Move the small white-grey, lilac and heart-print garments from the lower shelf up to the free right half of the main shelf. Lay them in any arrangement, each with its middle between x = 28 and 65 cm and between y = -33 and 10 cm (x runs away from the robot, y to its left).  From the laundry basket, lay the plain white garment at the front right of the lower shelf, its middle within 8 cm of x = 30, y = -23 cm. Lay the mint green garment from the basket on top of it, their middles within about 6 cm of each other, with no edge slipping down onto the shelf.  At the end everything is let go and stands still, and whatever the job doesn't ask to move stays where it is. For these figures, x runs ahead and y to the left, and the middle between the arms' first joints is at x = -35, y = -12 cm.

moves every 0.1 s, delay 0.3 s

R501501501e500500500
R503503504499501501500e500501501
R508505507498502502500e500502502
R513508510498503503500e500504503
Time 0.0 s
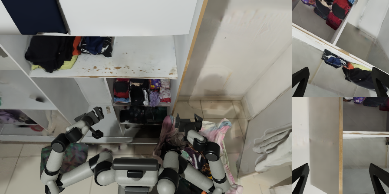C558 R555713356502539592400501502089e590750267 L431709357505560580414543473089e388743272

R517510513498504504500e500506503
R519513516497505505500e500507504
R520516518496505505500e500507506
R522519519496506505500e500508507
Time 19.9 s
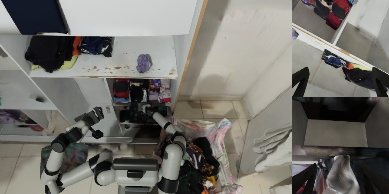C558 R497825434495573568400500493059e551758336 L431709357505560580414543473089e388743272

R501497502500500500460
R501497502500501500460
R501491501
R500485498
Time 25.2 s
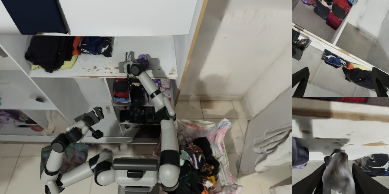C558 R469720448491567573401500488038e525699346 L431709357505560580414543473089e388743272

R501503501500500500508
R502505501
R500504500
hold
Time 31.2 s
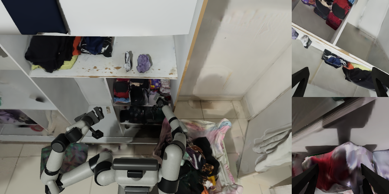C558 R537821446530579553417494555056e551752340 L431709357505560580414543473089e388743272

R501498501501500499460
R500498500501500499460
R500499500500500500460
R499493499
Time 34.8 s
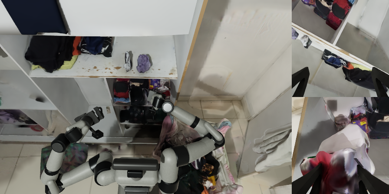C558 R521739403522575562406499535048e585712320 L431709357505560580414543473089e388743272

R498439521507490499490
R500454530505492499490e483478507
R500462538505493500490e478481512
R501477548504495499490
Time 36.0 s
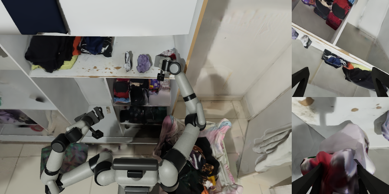C558 R529705446516565575402500521048e560698338 L431709357505560580414543473089e388743272

R497527504497499501480
R500523502
R500500500500500500500
R500500500500500500500
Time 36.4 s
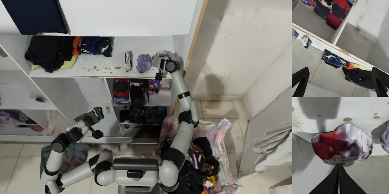C558 R527714452514568572402500519000e554700342 L431709357505560580414543473089e388743272

hold
R500504500
R501504500
R502503501
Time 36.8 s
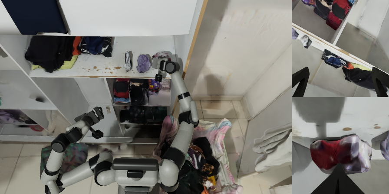C558 R526716452514569571402500519000e554702342 L431709357505560580414543473089e388743272

R501502501
R500502500
hold
R499497495
R499492490
R499484476
R500479465
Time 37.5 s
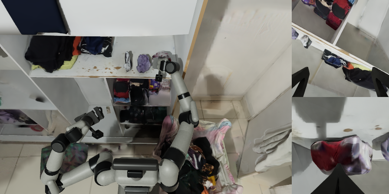C558 R526717451514569571402500519000e555702342 L431709357505560580414543473089e388743272

R506483453
R511490447500503500500
R517504447498506503514
R522519451496508505508
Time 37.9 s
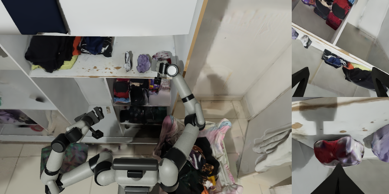C558 R523712440512570571402499518000e563701337 L431709357505560580414543473089e388743272

R528536457493512508520
R530543460492514510513
R531549463491516512523
R529550464491515513516
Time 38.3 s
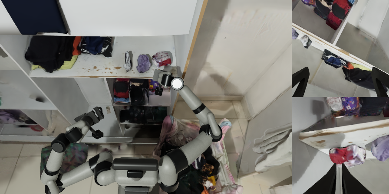C558 R527713420512572569403493524009e579699322 L431709357505560580414543473089e388743272

R529551463491516514524
R530551462491516514517
R530550462491516514524
R529549464491516514516
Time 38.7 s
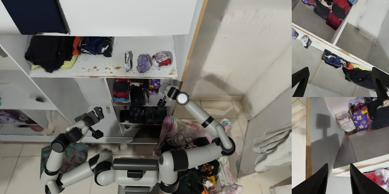C558 R537732405511581557413480545035e589698306 L431709357505560580414543473089e388743272

R527548464492516513524
R527548465492516513517
R527549467492514512518
R528550471493514511510
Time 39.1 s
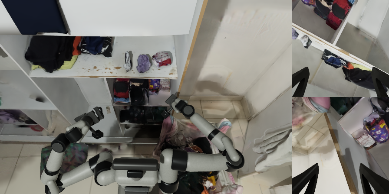C558 R547752390504589545430471565063e591694291 L431709357505560580414543473089e388743272

R528553475494512510506
R528556477494511510500
R530557480494511509500
R527557479494510508500
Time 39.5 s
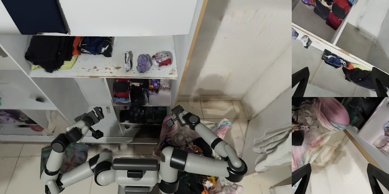C558 R556772378496593536449467579083e591692283 L431709357505560580414543473089e388743272

R526556481495510508500
R524557480495509509500
R522559481495509509500
R522560481495509509500
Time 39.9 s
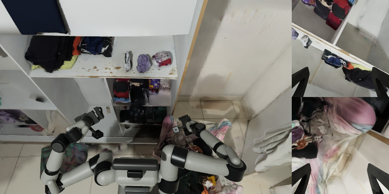C558 R569794370491595531466468588083e592696284 L431709357505560580414543473089e388743272

R515560485495508508500
R510560489496506507500
R497560499498503506500
R491560507499502504500
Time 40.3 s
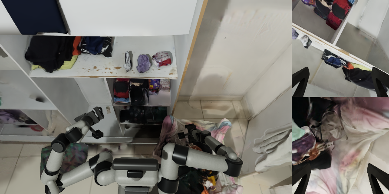C558 R580816363484595527481471594083e594706290 L431709357505560580414543473089e388743272

R483558512
R481555513
R484545511
R487537510
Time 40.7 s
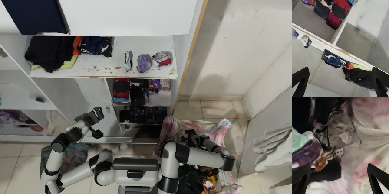C558 R581840363480595524488473596083e595723297 L431709357505560580414543473089e388743272

R491524507
R495514505
R496506502
R499502502
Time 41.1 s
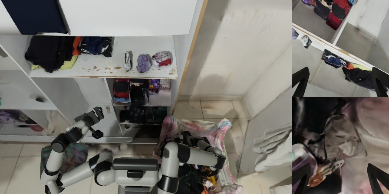C558 R577857367480595524488473596083e592739302 L431709357505560580414543473089e388743272

hold
hold
R499506503500501500500
R499513505500502500500
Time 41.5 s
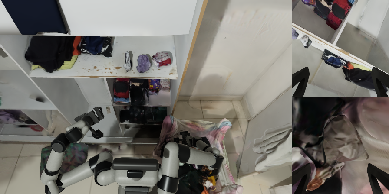C558 R576859367479595524488473596083e591743303 L431709357505560580414543473089e388743272

R497526509500505500500
R494536510500507500500
R491541511500506500500
R489542510500505501500
R489535509500503501500
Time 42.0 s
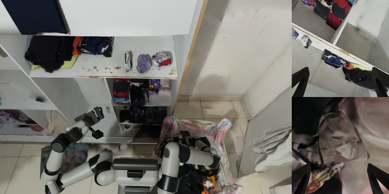C558 R577865371481595526493472596083e588749305 L431709357505560580414543473089e388743272

R488529506
R488520504
R492514503
R493512502
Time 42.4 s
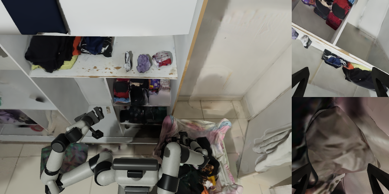C558 R576880375484595528499471596083e579763309 L431709357505560580414543473089e388743272

R495512502
R493511501
R491510499
R492507497499500501460
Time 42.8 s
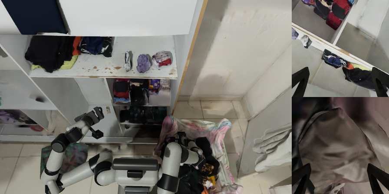C558 R575885377484594528499471596083e572768312 L431709357505560580414543473089e388743272

R493505496499500501460
R494504496499500501460
R496503497499500501460
R498501498499500500465
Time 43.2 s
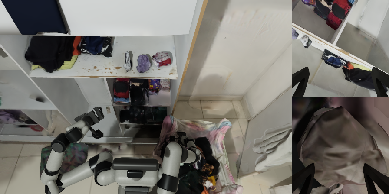C558 R575887378484594529499471596061e569770314 L431709357505560580414543473089e388743272

R498500499499500500479
R500500500500500500487
R501500501500500500487
R501500501500500500487
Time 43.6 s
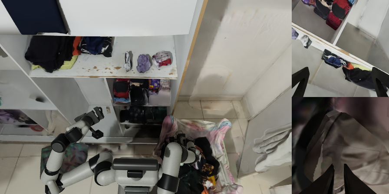C558 R573888377483595528500472596014e569771314 L431709357505560580414543473089e388743272

R502494498
R504488496
R511479495
R519472496
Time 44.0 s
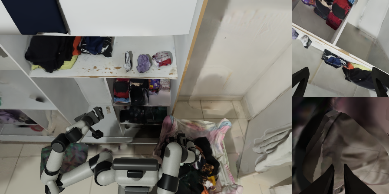C558 R572888377483595527500472596014e570770313 L431709357505560580414543473089e388743272

R523466497e533472483
R524464496e531470483
R523463491
R522464486
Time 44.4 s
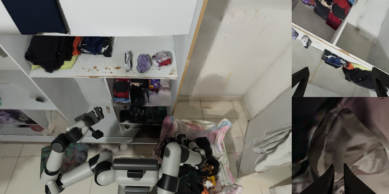C558 R573881373481595526499473596013e578763309 L431709357505560580414543473089e388743272

R517457488
R516449494
R516444495503500498490
R515445492502501498490
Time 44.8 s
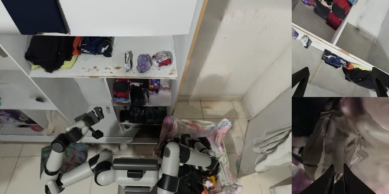C558 R578868368481595525499474597013e589750303 L431709357505560580414543473089e388743272

R512453493
R511459497503501498490
R508472500503500498490
R504481500
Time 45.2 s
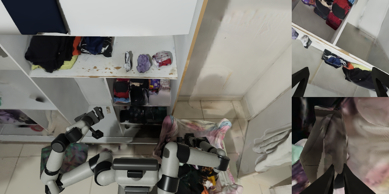C558 R581848363481595525499475597013e595732298 L431709357505560580414543473089e388743272

R503490503
R501494504
R502496505
R502496505
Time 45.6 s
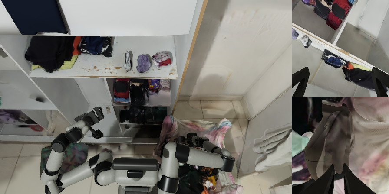C558 R583839361483595526498474596013e596722296 L431709357505560580414543473089e388743272

R502496505
R502496505
R502497504
R501499502
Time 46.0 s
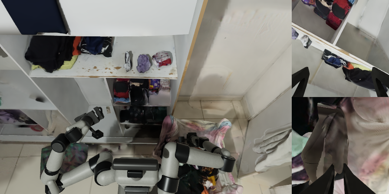C558 R583839361483595526498473596013e596722296 L431709357505560580414543473089e388743272

hold
hold
hold
hold
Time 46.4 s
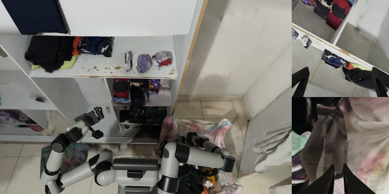C558 R583838361483595527499472596013e596722296 L431709357505560580414543473089e388743272

hold
hold
hold
hold
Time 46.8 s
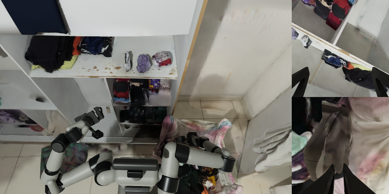C558 R583838361483595527499472596012e596722296 L431709357505560580414543473089e388743272

hold
hold
hold
hold
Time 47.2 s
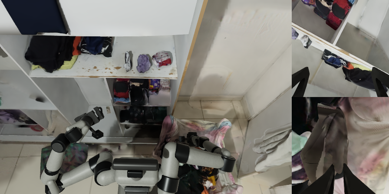C558 R583838361483595527499472596012e596722296 L431709357505560580414543473089e388743272

hold
hold
hold
hold
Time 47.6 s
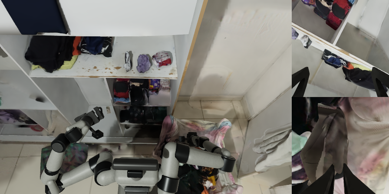C558 R583838361483595527499472596012e596722296 L431709357505560580414543473089e388743272

hold
hold
hold
hold
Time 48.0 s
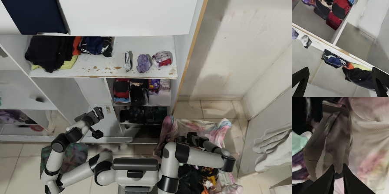C558 R583838361483595527499472596012e596722296 L431709357505560580414543473089e388743272

hold
hold
hold
hold
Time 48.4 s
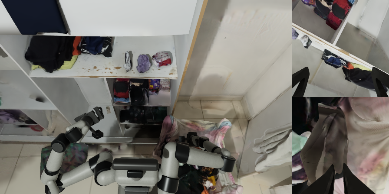C558 R583838361483595527499472596012e596722296 L431709357505560580414543473089e388743272

hold
hold
hold
hold
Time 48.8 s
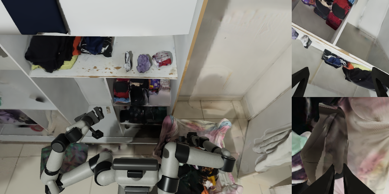C558 R583838361483595527499472596012e596722296 L431709357505560580414543473089e388743272

hold
hold
hold
hold
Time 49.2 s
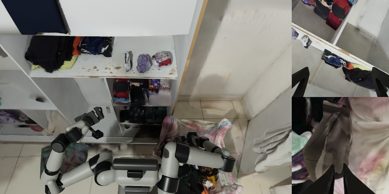C558 R583838361483595527499472596012e596721295 L431709357505560580414543473089e388743272

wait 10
R498492499500499499490
R495484499500498498490
R490466499501495495490
R488454498501492492490
R486443498502491491490
R488439499502491489490
R483441499502491489490
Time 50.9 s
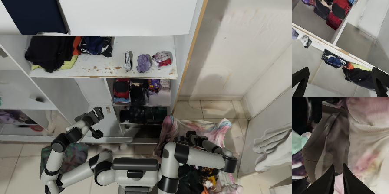C558 R580830361486595528493471596012e596714293 L431709357505560580414543473089e388743272

R478444501503491490490
R467454505504491492490
R459461508505491493490
R450469512505491494490
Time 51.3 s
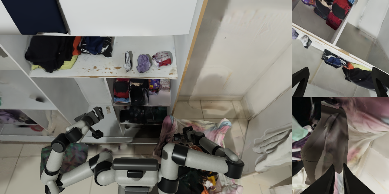C558 R572807361495595529477470593012e593699286 L431709357505560580414543473089e388743272

R444474514506491496490
R442478517506490496490
R441477520506490496490
R445476532508490496490
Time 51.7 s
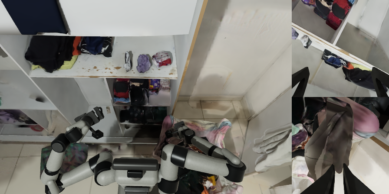C558 R556792365501593536464467587012e592696284 L431709357505560580414543473089e388743272

R451480537507490496490
R460488546505490496490
R468491556505491496490e483515549
R472494559505491495490e479513547
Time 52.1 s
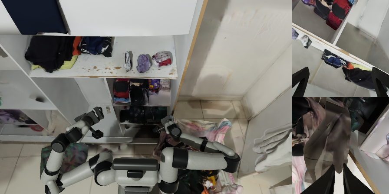C558 R535785374501590543451463579012e592704296 L431709357505560580414543473089e388743272

R471492559505490496490
R477495560505491497490
R485499559503494497490
R494504558502496498490
